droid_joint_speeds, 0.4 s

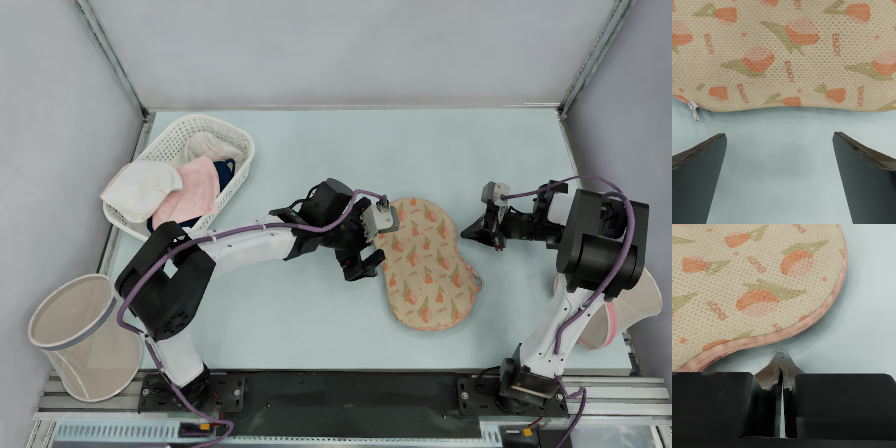R joints -17 114 60 -34 -68 -86, 352 -262 33, 28 88 -38, 95 -31 -2, 0. L joints -44 101 62 -6 26 25, 275 -39 85, 16 -74 -65, -98 -20 -1, 87. Camera -174 1 963, 51 3 -86, 2 -100 -2

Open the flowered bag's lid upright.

[0.00, 0.00, 0.00, 0.00, 0.00, 0.00, 1.00, 0.00, 0.01, 0.00, 0.02, 0.00, 0.00, 0.00]
